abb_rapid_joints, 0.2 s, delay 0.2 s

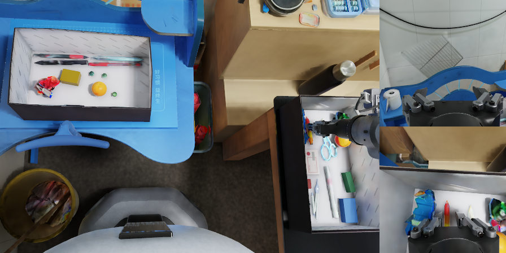R joints -81 -23 0 108 109 -21 -6, 328 -464 77, 26 12 -96, 8 -99 -10, 26. L joints 100 -63 -74 -136 -40 34 22, 414 325 327, 93 -27 -26, -28 -96 0, 90. Camera 153 0 906, 21 -14 -97, -4 -99 13
T_ROB_R: MoveAbsJ [-81.2,-23.4,0.3,107.6,108.5,-20.5,-6.5], vmax, fine, tool0;
T_ROB_R: g_MoveTo 26.1;
T_ROB_L: MoveAbsJ [100.2,-62.7,-73.7,-136.3,-40.4,34.4,22.5], vmax, fine, tool0;
T_ROB_L: g_MoveTo 89.8;

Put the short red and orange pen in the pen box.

T_ROB_R: MoveAbsJ [-81.1,-23.5,0.4,107.7,108.7,-20.8,-6.4], vmax, fine, tool0;
T_ROB_R: g_MoveTo 0.0;
